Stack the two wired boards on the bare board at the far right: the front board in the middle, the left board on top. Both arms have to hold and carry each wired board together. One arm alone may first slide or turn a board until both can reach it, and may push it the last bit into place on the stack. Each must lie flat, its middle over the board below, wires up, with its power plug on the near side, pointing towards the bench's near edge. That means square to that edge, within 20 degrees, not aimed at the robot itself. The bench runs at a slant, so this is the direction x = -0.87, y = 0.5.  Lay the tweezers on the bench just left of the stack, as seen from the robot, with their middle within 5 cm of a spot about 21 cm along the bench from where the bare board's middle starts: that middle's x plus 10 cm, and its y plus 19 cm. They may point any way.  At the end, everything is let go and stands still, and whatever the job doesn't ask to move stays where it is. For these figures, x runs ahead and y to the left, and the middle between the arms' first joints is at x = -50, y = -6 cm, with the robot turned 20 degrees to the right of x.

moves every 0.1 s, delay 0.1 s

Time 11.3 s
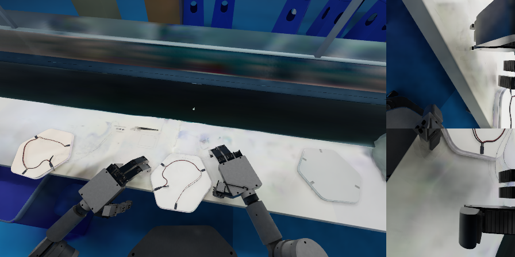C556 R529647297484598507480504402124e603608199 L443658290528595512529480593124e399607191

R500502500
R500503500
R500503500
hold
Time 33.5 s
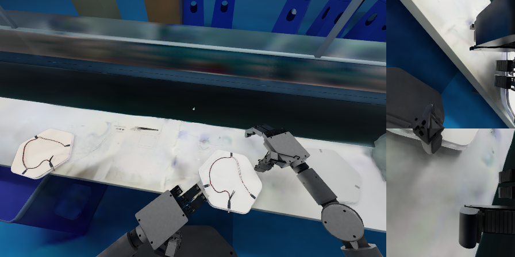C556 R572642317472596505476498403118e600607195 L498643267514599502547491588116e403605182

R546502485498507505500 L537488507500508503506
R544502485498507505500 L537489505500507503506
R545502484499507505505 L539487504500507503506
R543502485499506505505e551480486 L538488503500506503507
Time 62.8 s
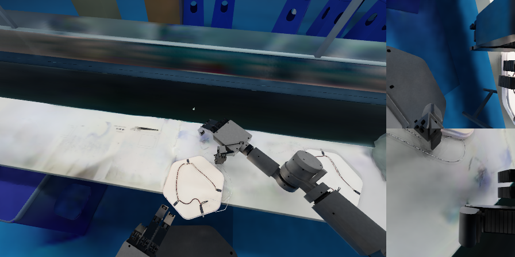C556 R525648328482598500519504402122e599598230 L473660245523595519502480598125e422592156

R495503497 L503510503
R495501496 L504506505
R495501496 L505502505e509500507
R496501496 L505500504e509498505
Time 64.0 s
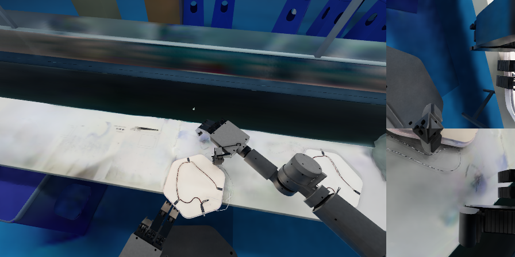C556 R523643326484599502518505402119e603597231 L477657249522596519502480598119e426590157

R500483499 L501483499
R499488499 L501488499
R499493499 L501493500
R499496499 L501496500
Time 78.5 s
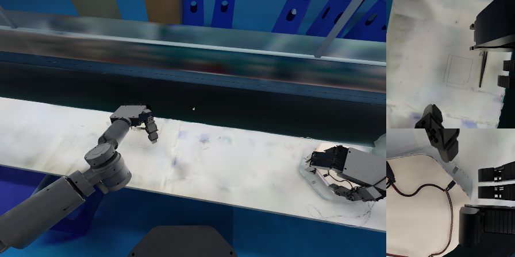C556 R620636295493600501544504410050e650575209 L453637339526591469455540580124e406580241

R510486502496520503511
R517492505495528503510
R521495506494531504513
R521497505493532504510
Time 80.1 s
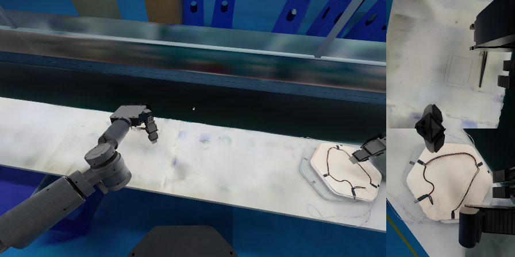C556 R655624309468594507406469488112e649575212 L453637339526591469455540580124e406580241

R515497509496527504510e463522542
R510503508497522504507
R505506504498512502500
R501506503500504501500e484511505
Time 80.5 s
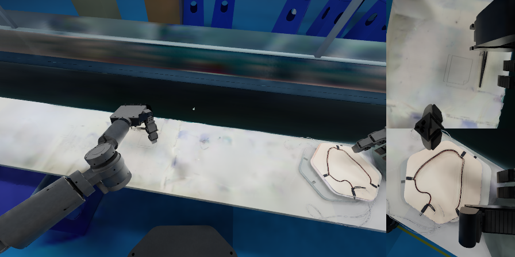C556 R660624311466593512409464519121e638581226 L453637339526591469455540580124e406580241

R501504501e488511499
hold
hold
hold
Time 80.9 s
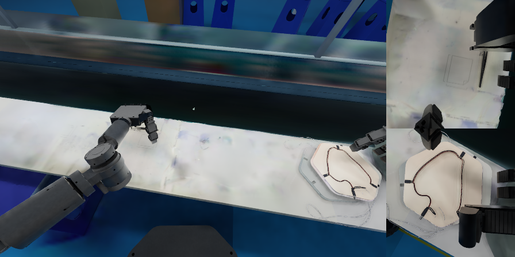C556 R660625312466593513409464520121e635583227 L453637339526591469455540580124e406580241

R502503501
R503505502
R506510504
R510514506e488508501
R510517505e486510501
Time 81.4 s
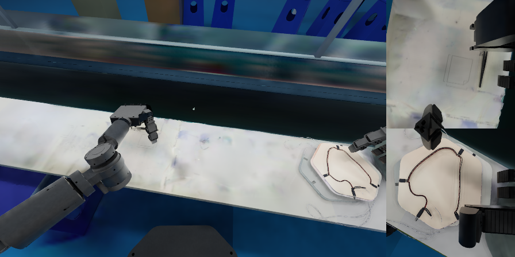C556 R663630313466593512409464520121e634584227 L453637339526591469455540580124e406580241

R507518505
R504519503
R502519502
R500516500
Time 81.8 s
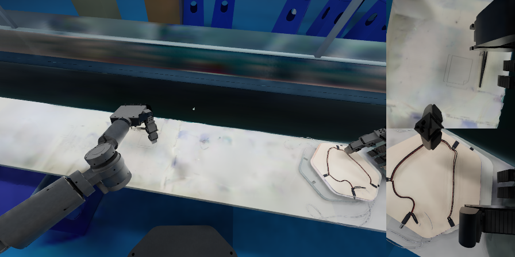C556 R665637315466593513409464520121e630587227 L453637339526591469455540580124e406580241

R498512500
R495507499e491507499
R494502498e491507498
R491501497
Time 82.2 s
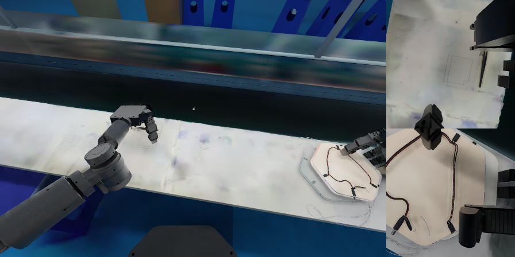C556 R664640315467593513409465520123e628588227 L453637339526591469455540580124e406580241

R488500496
R485501495
R484501495
R483500495
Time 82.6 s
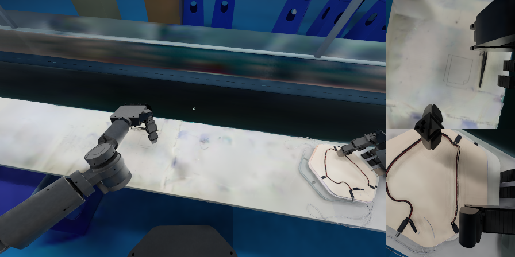C556 R658640313467593514409464520124e625591225 L453637339526591469455540580124e406580241

R483500495
R482499495
R482498495
R483498495
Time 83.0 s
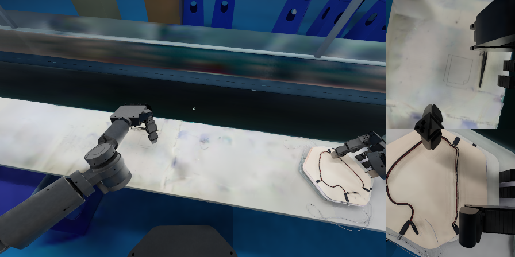C556 R651639311467593513409464520124e623593224 L453637339526591469455540580124e406580241

R483498496
R485499496
R486500496
R493499498
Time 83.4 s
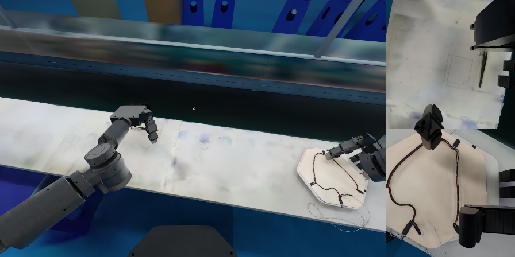C556 R645639309467593513409465520124e621594224 L453637339526591469455540580124e406580241

R499498500
R504491502
R506485502
R505477502
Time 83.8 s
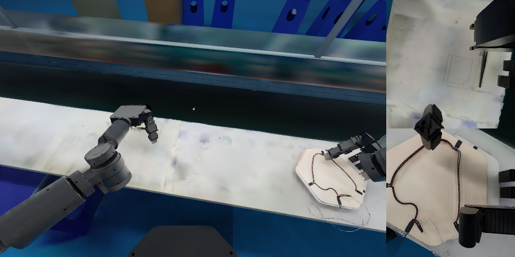C556 R645636309466593512409464520123e621594224 L453637339526591469455540580124e406580241

R503470501
R498473499501495499500
R493479497502490499500
R485491494504481498490
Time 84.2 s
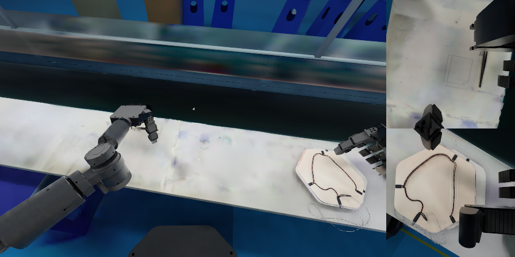C556 R644624309466593512407465513123e626592221 L453637339526591469455540580124e406580241

R478500491505472496490
R475506488505468495496
R474507488505467495493
R473507487505467495493
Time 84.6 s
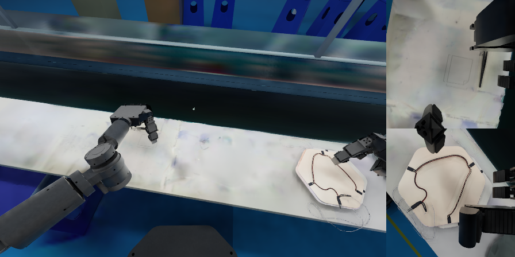C556 R634625305469595504410472467101e637590203 L453637339526591469455540580124e406580241

R473507487506467495494e530475453
R473507487505466495490
R474508487505466495494
R474508487505467495493
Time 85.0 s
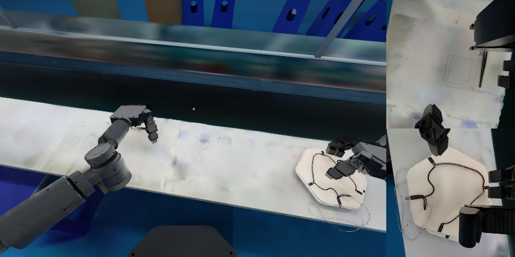C556 R622628300474597499436482425086e648581187 L453637339526591469455540580124e406580241

R473508486505467495493
R473507487506466495491
R474507488506466495494
R474507488506467495491
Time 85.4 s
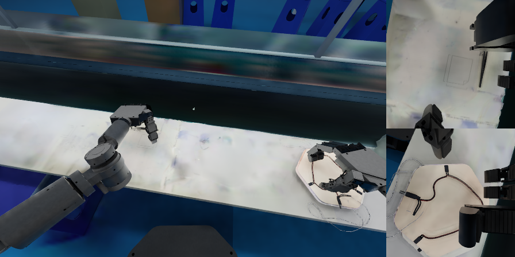C556 R610631294483598496479493402069e650577182 L453637339526591469455540580124e406580241

R474506489506467495494
R474505489506467496491
R473504490506467496493
R478510492505473497494
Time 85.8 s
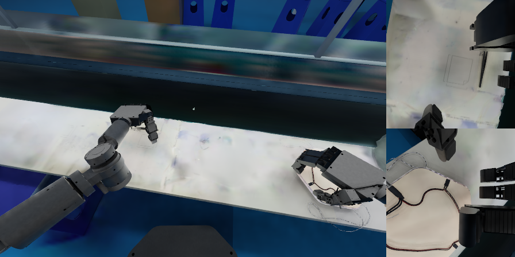C556 R599634289491600499528502404052e648581188 L453637339526591469455540580124e406580241

R484513494504480498500
R490519497502489499500
R496523500500496499500
R499519500
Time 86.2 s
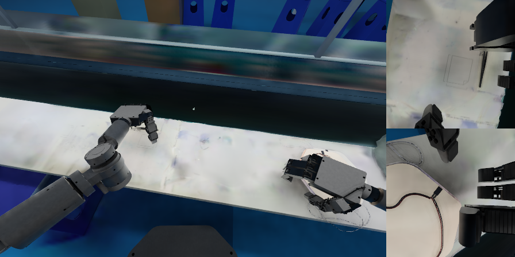C556 R596642288494600501546504411049e646584197 L453637339526591469455540580124e406580241

R499512500
R500505500
hold
hold
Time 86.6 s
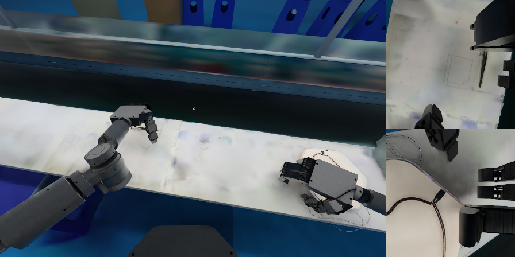C556 R595645287494600501546503411049e644585198 L453637339526591469455540580124e406580241

hold
R503501500
R507502500
R513502501501499501500
R518502501
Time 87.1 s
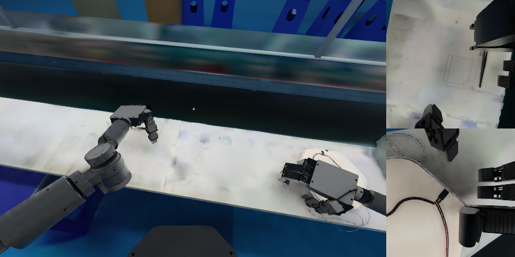C556 R599646287494600501547504412049e644585199 L453637339526591469455540580124e406580241

R516500502
R514500503
R513499504
R512497504
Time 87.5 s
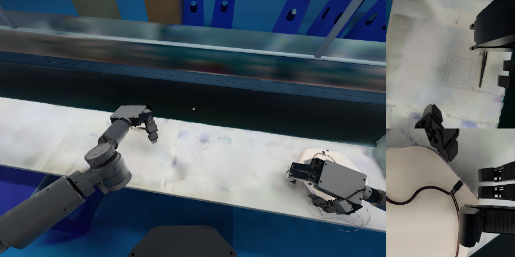C556 R604646288493600501547504412050e644584202 L453637339526591469455540580124e406580241

R511496504
R511497504
R511497505
R510497505
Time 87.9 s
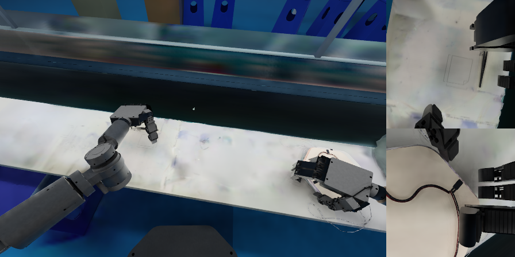C556 R609645290493600501547504412050e645583205 L453637339526591469455540580124e406580241

R508498503
R505498502
R502499501
hold
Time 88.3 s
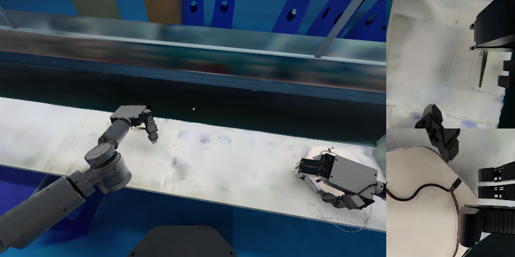C556 R612644291493600501547504412050e646582207 L453637339526591469455540580124e406580241

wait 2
R499499500 L500503500
R497498499 L501507501
R491495497500500500505 L502513502
R486492496500501500505 L502517503
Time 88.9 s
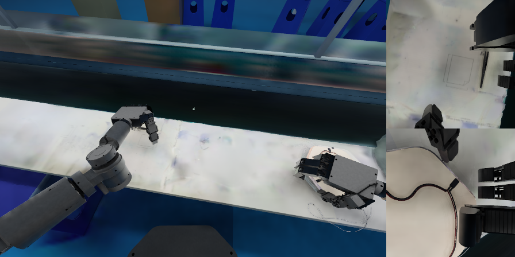C556 R610643291493600502547505412051e646581205 L453641339526591469455540580124e407580241

R481484497500503500521 L501514500
R477477497499504500520 L501510496
R474472497500505499533 L501506490
R473470497500506499526 L500503485
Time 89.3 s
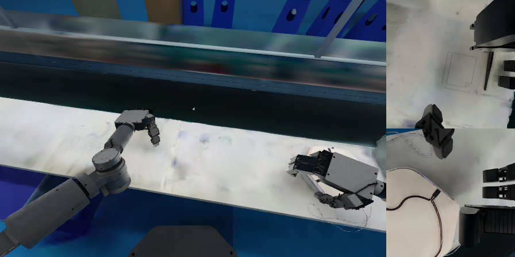C556 R600633290494600502542505409085e649579197 L454644338526592469456540580124e408581240

R473471497500505500532 L501502483499499500500
R476474498500505500522 L501502484
R483482498500504500516 L504501486500497500500
R491490498500502500509 L505501487500495500500
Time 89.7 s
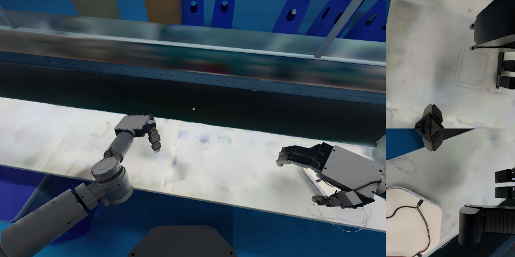C556 R590622289493600503535505407118e653575191 L455645332527591469453540579124e407585237

R496496499 L508501486500495500500
L510500485500496500500
L512500484499496500500
L513501483499495500500
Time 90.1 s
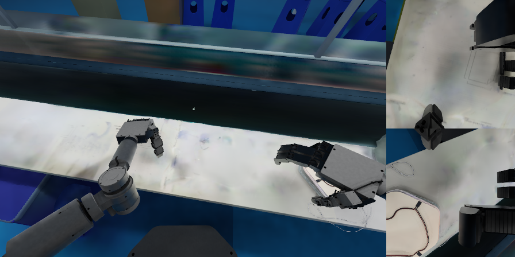C556 R589621289493600503535505406121e654574191 L459645326529591471448540575125e411586234

L516500480500495500500
L516500479500496500500
L518500477500496500500
L521500475500496500500e522502483
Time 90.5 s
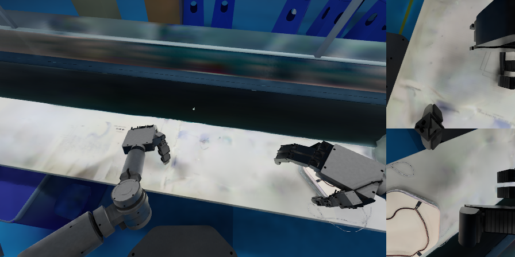C556 R589621289493600503534505406121e654574191 L466645317531591473443540571125e417587229

L523501473500496500500e522501482
L524500472500497500500
L523500470
L525500468
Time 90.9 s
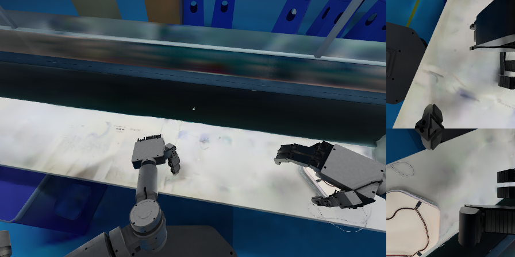C556 R589621289493600503534505406121e654573191 L476645305532591474440540569125e426587223

R494501501 L523500470
R489502501500500499500 L522500472
R473505502499501498500 L520500475
R457508503499501497500 L518500477
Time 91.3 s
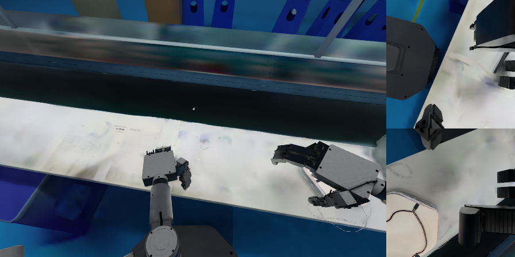C556 R583623289494600502534503406121e654573196 L485645294531591474439540569125e432586217

R447509504500501496500 L516500479
R442510505500502496500 L515499482
R441509506499502496500 L509494491
R441508507499501497500 L504488499
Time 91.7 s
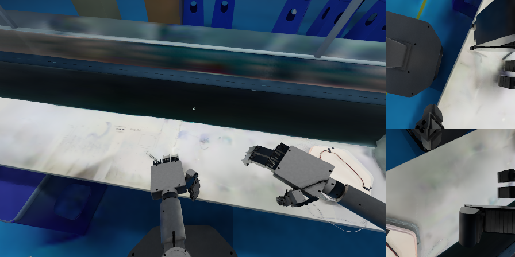C556 R559628290501600501532500405122e651572215 L492644287532591474440541569124e435584214

R442507508500502497500 L495483506501501500500
R438508506499502497500 L488480510501502500500
R437509505498501497500 L469484511503507502500
R437508505499501498500e442534520 L455488510505512503500
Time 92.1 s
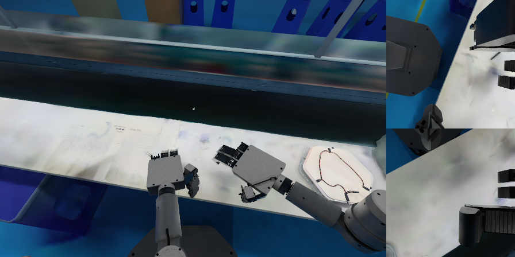C556 R534632292506600499529497404122e634580233 L486635291529592475444537574124e426589215

R439509504499501498500e439535510 L447489510506515503500
R436511502497502498500 L440492511507516504500
R437509504498502497500 L438493511507516505500e420515498
R436508504499501497500e430518501 L438492511507517505500e418505496
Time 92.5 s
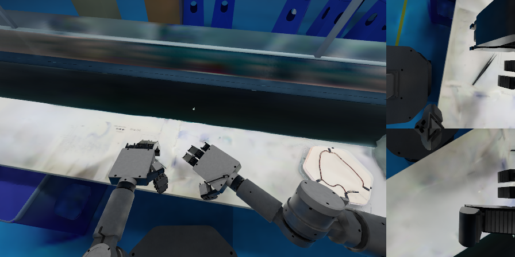C556 R508637294511599497527494404122e608590239 L461631295516596479461526588124e395598215

R441509503499501497500e433515493 L441492510507516504500
R442509501498502498500 L438492511507516505500
R457505501 L436494512507516506500
R472502502 L436491512507517506500
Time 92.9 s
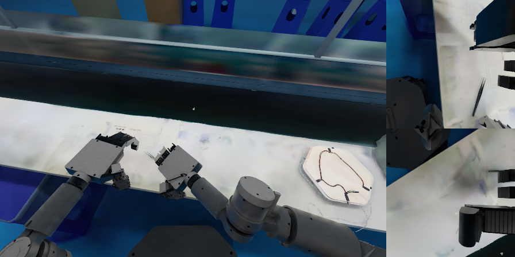C556 R485641294515599496525492404122e584595237 L435628299506599486483515597124e362592213

R487500501e482506486 L440491510507516505500
R498500500e490510483 L443492510507515505500e453471471
R499501498 L457495507505511505500e474487473
L471497505503506504500
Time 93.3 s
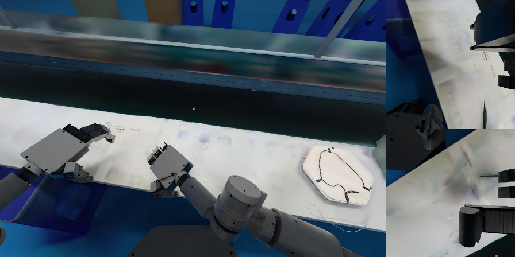C556 R483642295516599496525492403122e578596233 L412624303498600495502505600124e340580206

L488500501501504502500
Re495503493 L496501500
Re495503493
hold
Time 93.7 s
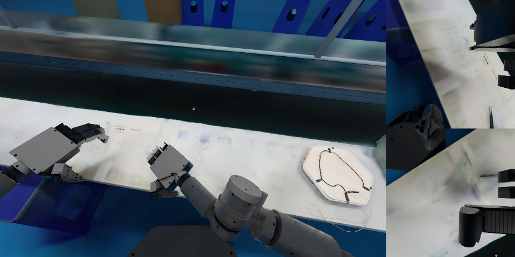C556 R483642295515599495524492403122e577597232 L409624303496600496506504600124e338580202

hold
hold
hold
hold
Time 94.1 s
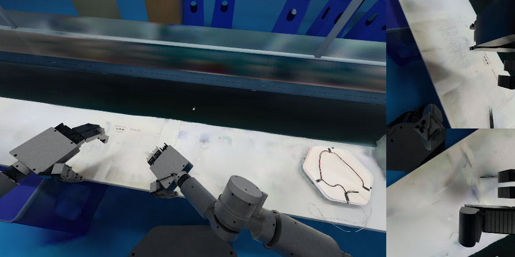C556 R483642295515599496525492403122e577597232 L409624303496600496506504600124e338580202

hold
hold
R500500500499499501500
R501500499497498503500
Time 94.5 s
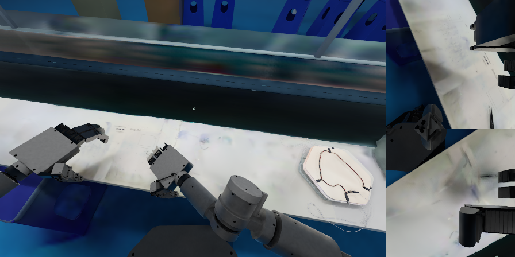C556 R482641294514599495526491404122e579597232 L409624303496600496506504600124e338580202

R503502499495497508500
R503503499493496513500e523500505
R504503499492495514500e526496509
R504503498492495513500
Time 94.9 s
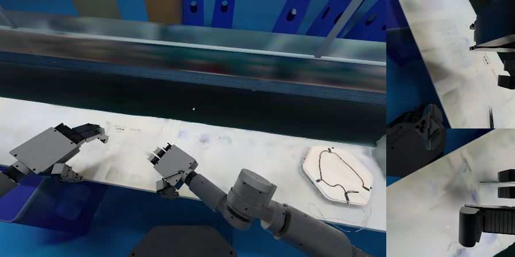C556 R483642293499599486533487407122e585596235 L409624303496600496506504600124e338580202

R504502500494496509500
R503501500496497506500
R501499501499499503500
hold
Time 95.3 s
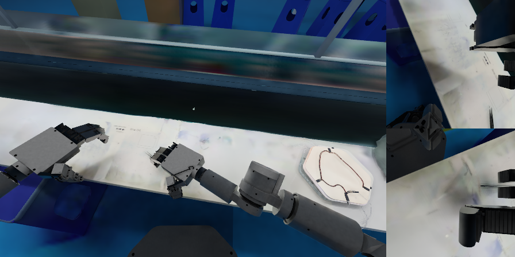C556 R484643294491597479538484409122e591594238 L409624303496600496506504600124e338580202

Re502497504
Re502496505
hold
hold
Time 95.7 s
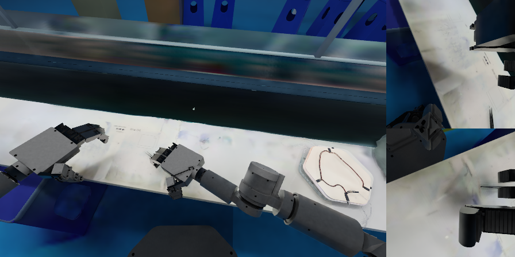C556 R484643293491597480538485409122e591594239 L409624303496600496506504600124e338580202

hold
hold
hold
hold
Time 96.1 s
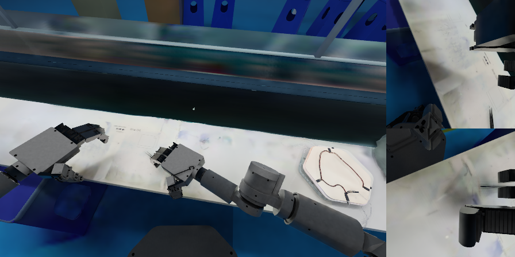C556 R484643294490597479538484409122e591594239 L409624303496600496506504600124e338580202

hold
hold
R501501500
R501502501
R501502501
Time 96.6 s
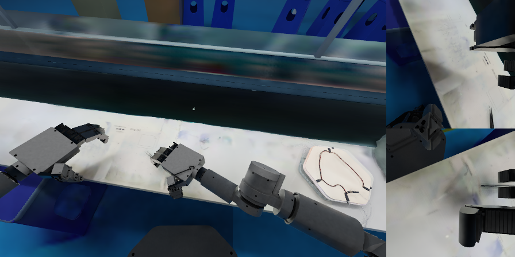C556 R484643294490597479538484409122e592593239 L409624303496600496506504600124e338580202

R501502501
R501502501e502496505
R501502501e502496506
R502502502
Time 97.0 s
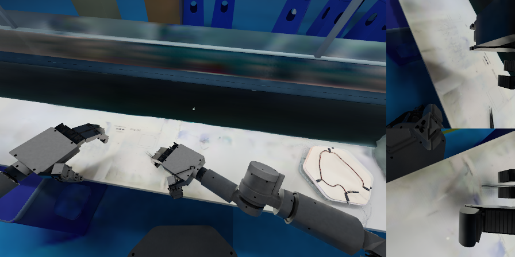C556 R484644294490597479538484409122e592593240 L409624303496600496506504600124e338580202

R501502501
R500503500
R500503500
R500503500
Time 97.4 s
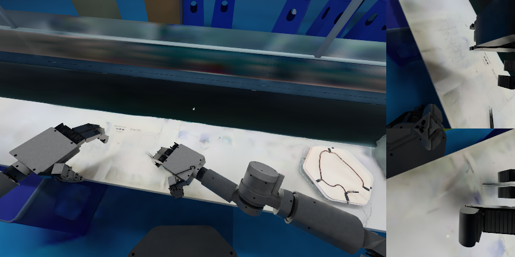C556 R485645294490597480538485409122e592593240 L409624303496600496506504600124e338580202

R500502500
R500502500
R500503500
R500503500
